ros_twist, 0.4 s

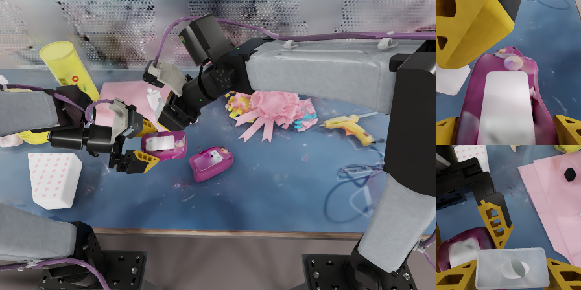R 290 134 174, 8 76 -64, 99 -14 -4, 41. L 240 164 121, 18 -87 -45, -98 -17 -6, 68. Camera -77 3 562, 59 3 -81, 2 -100 -2

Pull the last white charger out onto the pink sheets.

right_twist: {linear: {x: 0.220, y: 0.048, z: -0.163}, angular: {x: -0.01, y: 0.01, z: -0.96}}
right_gripper: {position: 0.000}
left_twist: {linear: {x: -0.004, y: 0.001, z: -0.002}, angular: {x: 0.01, y: 0.02, z: -0.01}}
left_gripper: {position: 0.027}
